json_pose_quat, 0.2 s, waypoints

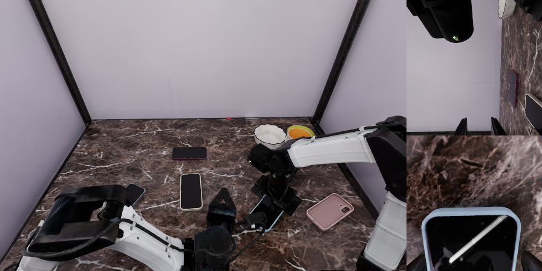R 242 -235 16, 8 -11 -99, -70 -71 2, 93. L 185 -58 149, 99 -17 0, 0 2 -100, 23. Camera -174 -5 666, 77 0 -64, -1 -100 -1
{"right": {"position": [0.242, -0.235, 0.016], "rotation": [0.036, 0.924, -0.377, 0.057], "gripper": 0.093}, "left": {"position": [0.185, -0.058, 0.149], "rotation": [0.460, -0.451, 0.546, -0.536], "gripper": 0.023}}

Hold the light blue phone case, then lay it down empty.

{"right": {"rotation": [0.036, 0.925, -0.375, 0.057], "gripper": 0.090}, "left": {"position": [0.185, -0.057, 0.149], "rotation": [0.458, -0.451, 0.544, -0.539]}}
